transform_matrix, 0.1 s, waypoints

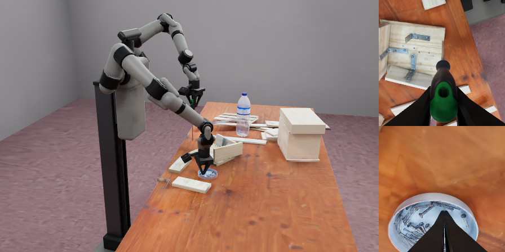R 422 -103 14, -2 1 -100, -61 79 2, 0. L 294 117 283, 0 0 -100, -95 30 0, 24. Camera 923 -1647 847, -33 88 -34, 94 35 0
right matrix: -0.792 -0.611 -0.016 0.422 -0.611 0.792 0.011 -0.103 0.006 0.019 -1.000 0.014; gripper: 0.000
left matrix: -0.304 -0.953 -0.003 0.294 -0.953 0.304 -0.001 0.117 0.002 0.002 -1.000 0.283; gripper: 0.024

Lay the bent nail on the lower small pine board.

right matrix: -0.893 -0.449 0.002 0.417 -0.449 0.893 0.005 -0.149 -0.004 0.004 -1.000 0.050
left matrix: -0.302 -0.953 -0.002 0.294 -0.953 0.302 -0.001 0.118 0.002 0.002 -1.000 0.283; gripper: 0.014
